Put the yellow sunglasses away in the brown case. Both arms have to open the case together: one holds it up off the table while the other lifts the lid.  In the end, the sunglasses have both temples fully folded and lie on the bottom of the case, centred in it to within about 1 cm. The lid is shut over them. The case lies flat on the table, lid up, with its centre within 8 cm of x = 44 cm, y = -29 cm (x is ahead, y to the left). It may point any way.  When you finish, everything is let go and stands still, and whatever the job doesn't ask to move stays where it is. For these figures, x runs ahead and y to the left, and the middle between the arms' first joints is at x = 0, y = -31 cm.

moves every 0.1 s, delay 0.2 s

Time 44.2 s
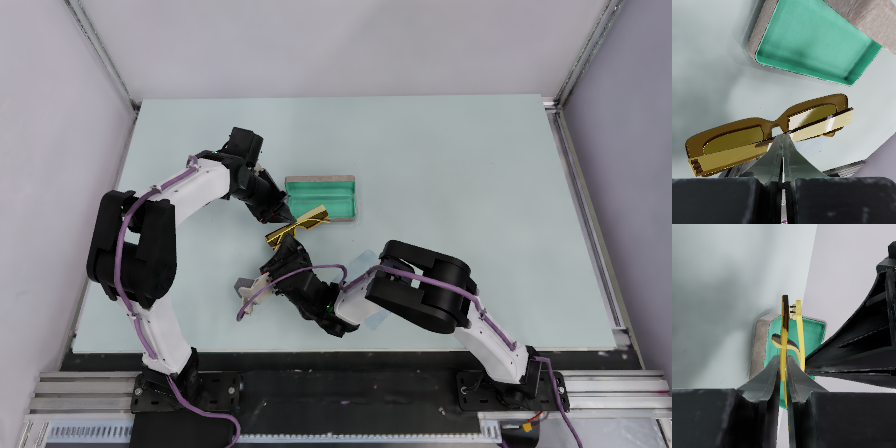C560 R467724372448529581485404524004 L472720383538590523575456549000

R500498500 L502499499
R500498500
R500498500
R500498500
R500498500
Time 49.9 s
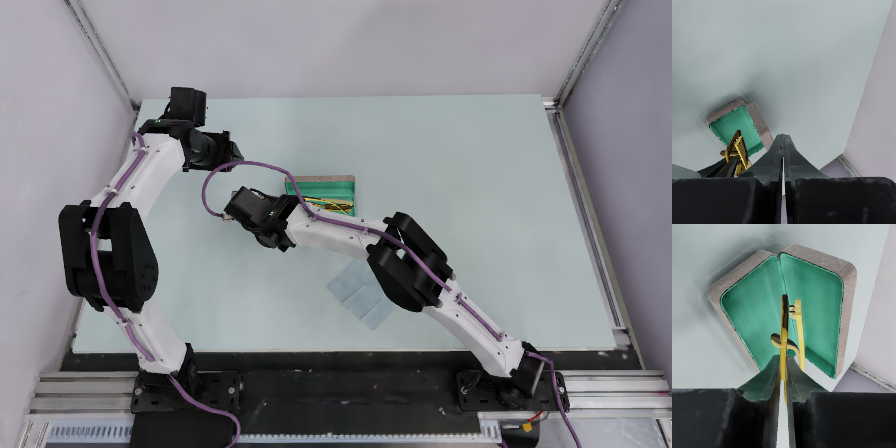C560 R478723392505566575514425565004 L443699407507587550512450586000

R492507516499491504497
R490508510499493505497
R490509505498495504497
R491511504498496504497
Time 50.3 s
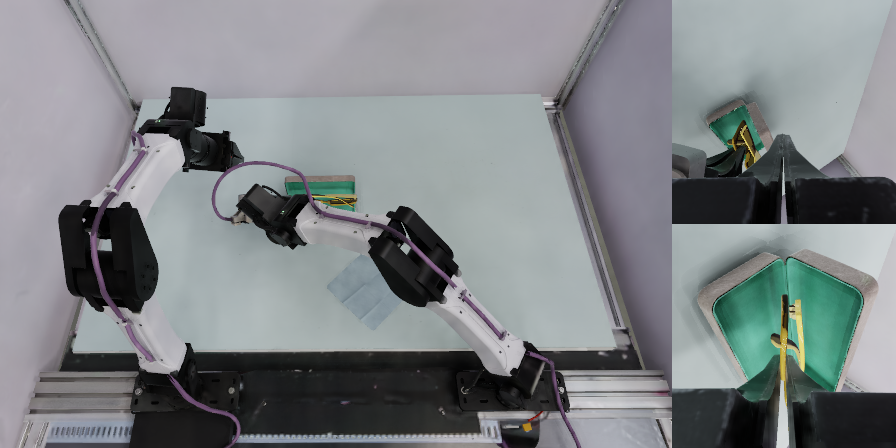C560 R480726397501566575508425566004 L443699407507587550512450586000

R493511503498497503497
R494515503498498503497
R496518503497498502497
R497520502497498502497
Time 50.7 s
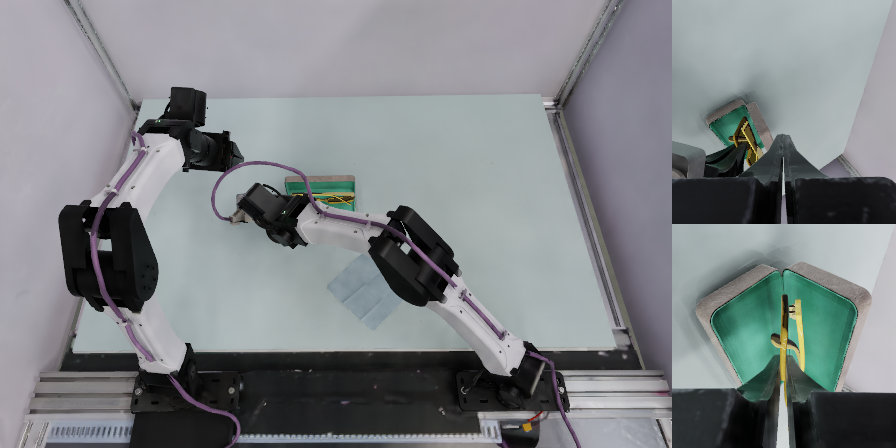C560 R479726398498565576508425565004 L443699407507587550512450586000

R498521502496498501497
R498521500496498501497
R498521499496498500497
R498521499496498500497
